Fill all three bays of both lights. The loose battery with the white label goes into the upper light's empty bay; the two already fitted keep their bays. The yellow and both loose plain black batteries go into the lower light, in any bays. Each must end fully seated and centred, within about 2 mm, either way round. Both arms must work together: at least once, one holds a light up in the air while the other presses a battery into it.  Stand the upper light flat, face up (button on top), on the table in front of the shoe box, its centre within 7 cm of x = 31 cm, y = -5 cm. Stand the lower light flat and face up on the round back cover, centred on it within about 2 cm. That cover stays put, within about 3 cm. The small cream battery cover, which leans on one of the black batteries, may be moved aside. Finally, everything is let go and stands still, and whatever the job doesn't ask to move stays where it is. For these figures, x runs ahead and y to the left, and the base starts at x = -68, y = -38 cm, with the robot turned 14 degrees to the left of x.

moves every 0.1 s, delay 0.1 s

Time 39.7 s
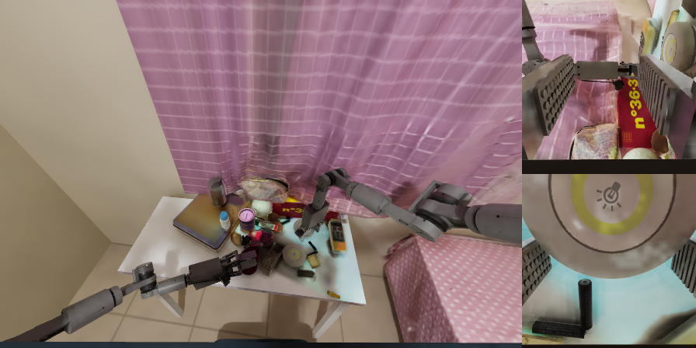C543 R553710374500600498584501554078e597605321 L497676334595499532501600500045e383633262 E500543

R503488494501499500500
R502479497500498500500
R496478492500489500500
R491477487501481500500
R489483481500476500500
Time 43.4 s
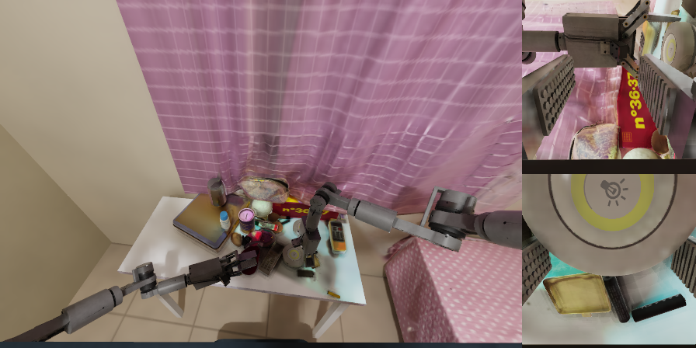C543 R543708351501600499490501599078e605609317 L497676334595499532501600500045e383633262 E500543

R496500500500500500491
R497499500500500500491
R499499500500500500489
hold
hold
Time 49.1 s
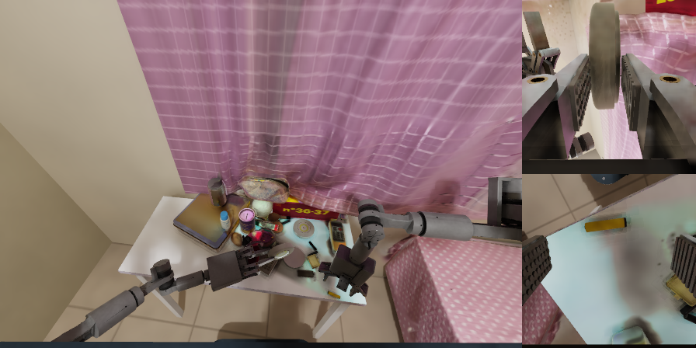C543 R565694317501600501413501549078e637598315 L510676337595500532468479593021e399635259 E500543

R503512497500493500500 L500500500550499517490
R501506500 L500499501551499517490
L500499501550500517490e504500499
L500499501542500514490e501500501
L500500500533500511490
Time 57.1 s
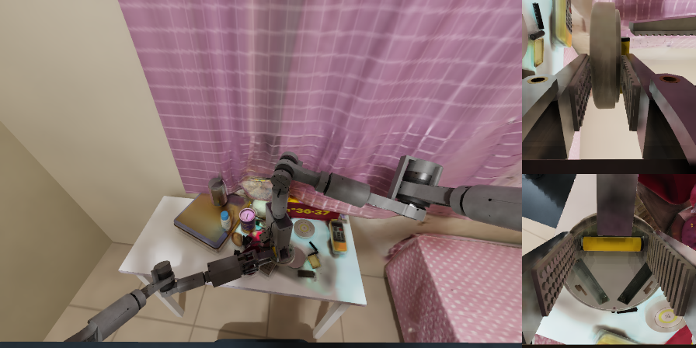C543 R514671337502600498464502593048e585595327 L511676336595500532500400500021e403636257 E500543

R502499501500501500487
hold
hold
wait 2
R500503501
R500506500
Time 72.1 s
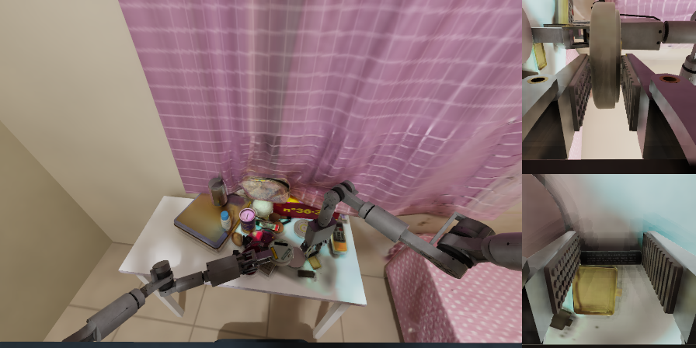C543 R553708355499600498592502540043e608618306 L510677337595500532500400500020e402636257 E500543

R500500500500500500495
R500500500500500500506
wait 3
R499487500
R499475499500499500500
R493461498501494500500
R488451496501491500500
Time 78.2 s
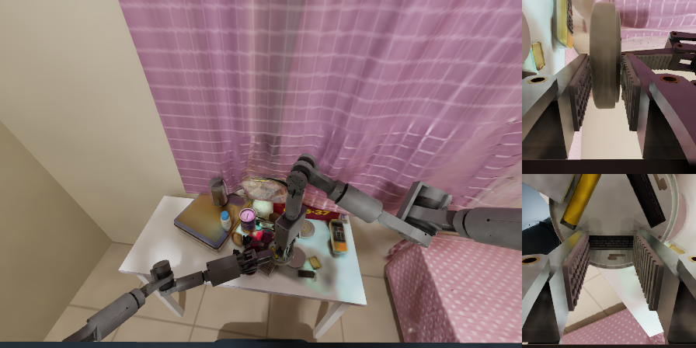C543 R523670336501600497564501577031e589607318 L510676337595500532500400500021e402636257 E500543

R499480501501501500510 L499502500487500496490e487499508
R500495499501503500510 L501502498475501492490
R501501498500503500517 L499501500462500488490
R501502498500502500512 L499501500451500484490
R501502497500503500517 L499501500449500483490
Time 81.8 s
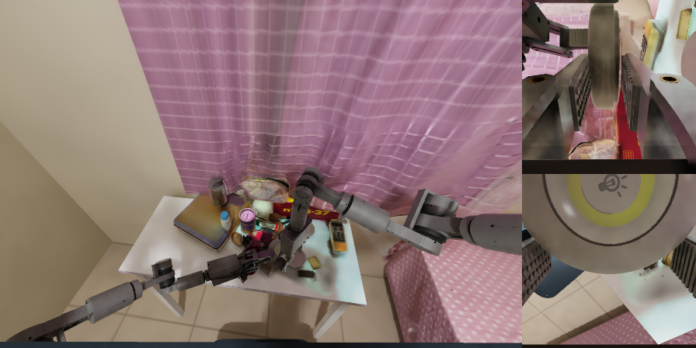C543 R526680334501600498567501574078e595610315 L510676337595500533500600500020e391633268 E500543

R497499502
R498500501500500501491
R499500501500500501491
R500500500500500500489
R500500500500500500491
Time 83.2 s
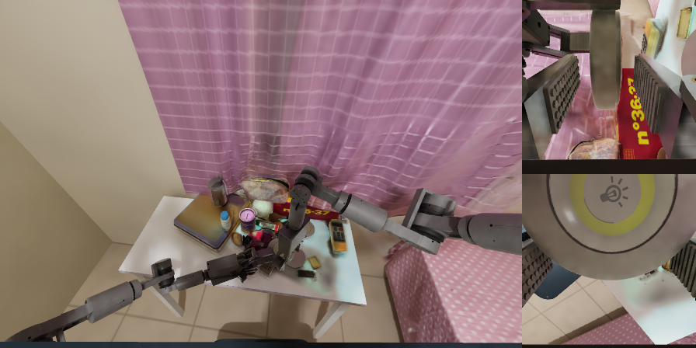C543 R525680334501600498567501574077e594610315 L510676337594500533500600500039e391633268 E500543

hold
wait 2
L490500497
L480500494
R509504505500502500490 L468502489
R519509510 L460501487e476498476
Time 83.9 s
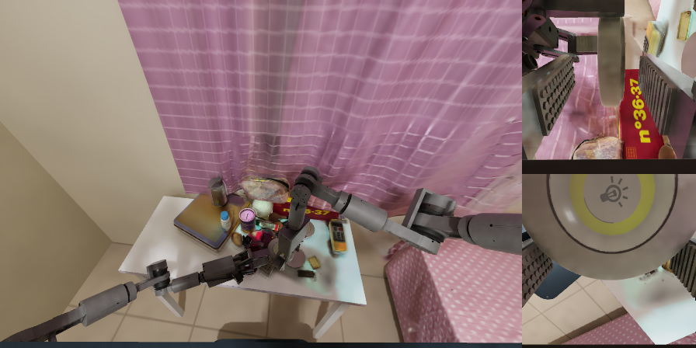C543 R525680335500600498567501574077e595610315 L505676334595499532501600500045e387633266 E500543

R526522513500504499490 L464502488e480498476
R528532514500505499490 L471501491
R524538511499504499490 L480501493
R518538508499503500490 L488501496
R514535504 L494500498
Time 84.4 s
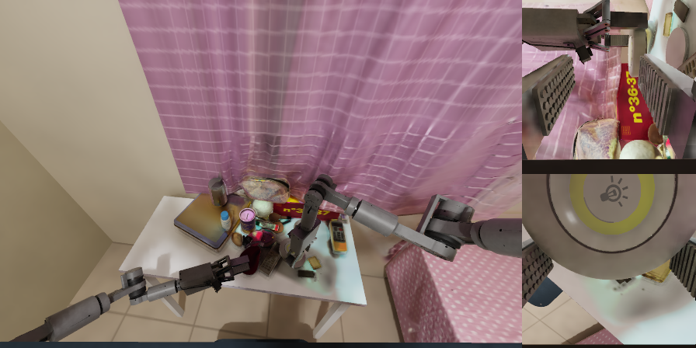C543 R537695342501600498572501569077e603613313 L491676329595500532500600500045e378632257 E500543

R510532503500502499490
R507524502
R504516501
R502509500
R500505499
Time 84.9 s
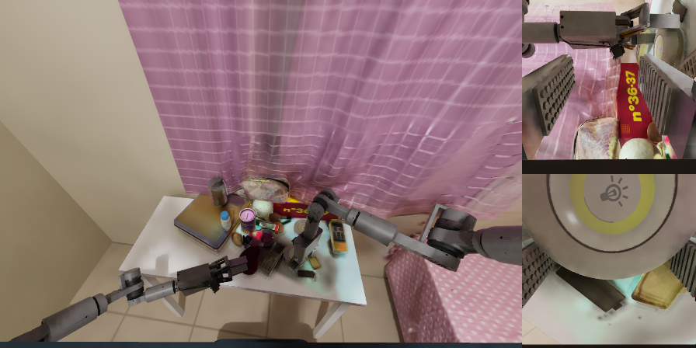C543 R541708343501600498574500568077e604616309 L490676329595500532500600500045e377631257 E500543

R499503500
R500502500
R500501500500499500514
R500500500500499500505
hold
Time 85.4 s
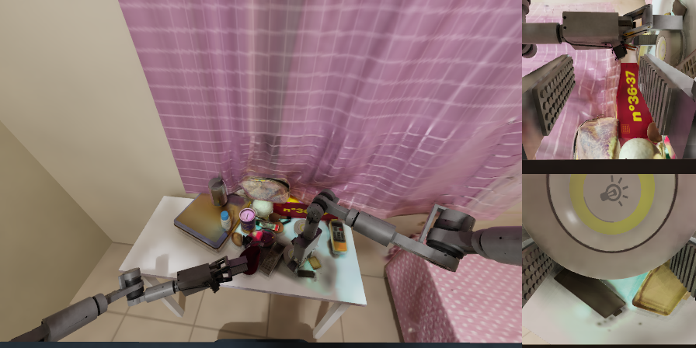C543 R541709343501600498573501568077e603616309 L490676329595500532500600500045e377631257 E500543

hold
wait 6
R503498497
R506497494
R503488496
R502479498
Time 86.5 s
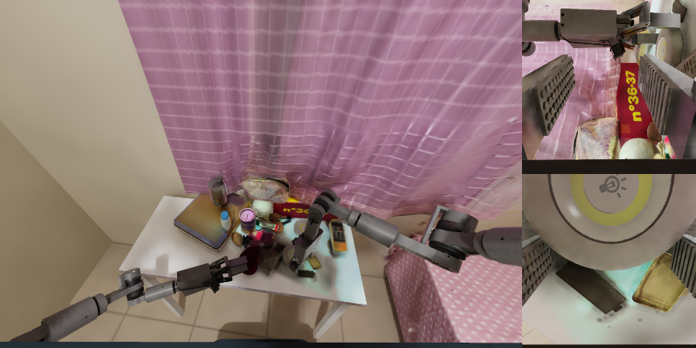C543 R541707342501600498573501569078e605616309 L490676329595500532500600500045e377631257 E500543

R499467497
R498458494
R496458493
R495457493
R495463494
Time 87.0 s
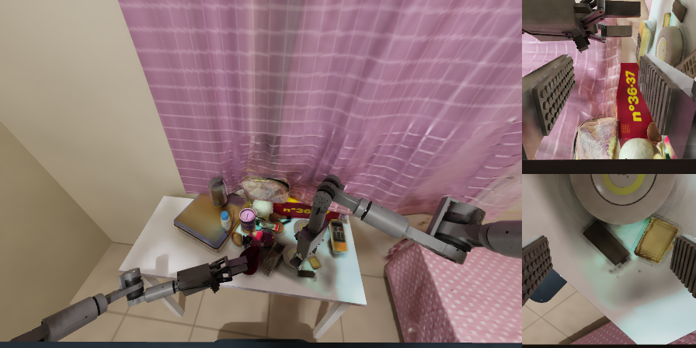C543 R541688338501600498573501569078e607613312 L490676329595500532500600500045e377631257 E500543

R496471495
R497481497e497499501
R498488498e497501499
R499494499
hold
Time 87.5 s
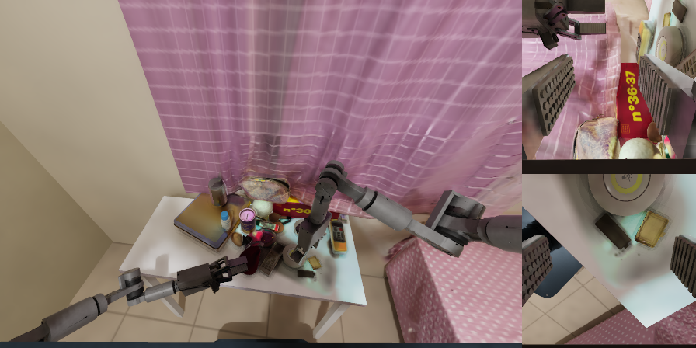C543 R540676337501600499573501568078e606611315 L490676329595500532500600500045e377631257 E500543

hold
hold
hold
hold
hold
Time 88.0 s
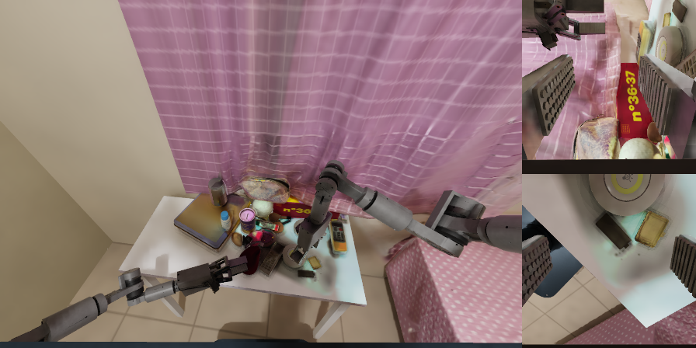C543 R540676336501600499573501568078e606611315 L490676329595500532500600500045e377631257 E500543

hold
hold
hold
hold
hold
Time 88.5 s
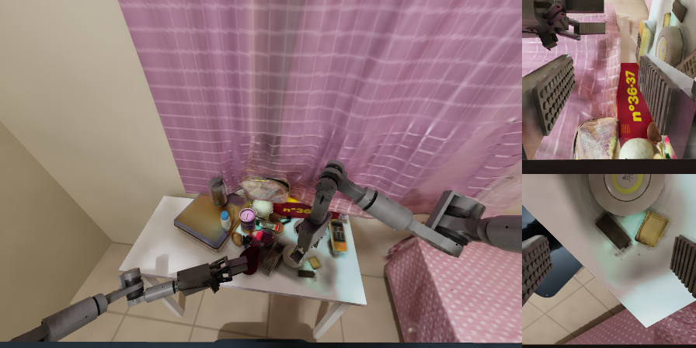C543 R540676336501600499573501568078e606611315 L490676329595500532500600500045e377631257 E500543

hold
hold
hold
hold
hold
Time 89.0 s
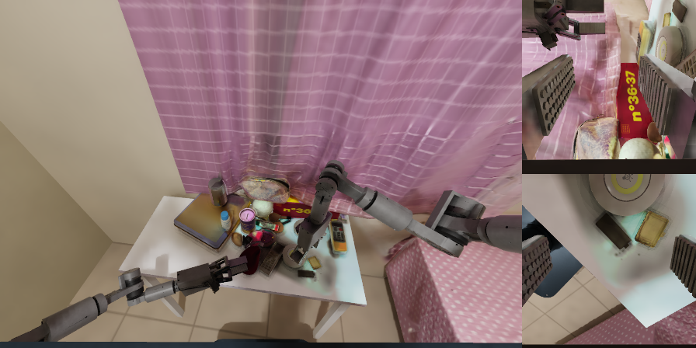C543 R540676336501600499573501568078e606611315 L490676329595500532500600500045e377631257 E500543

done
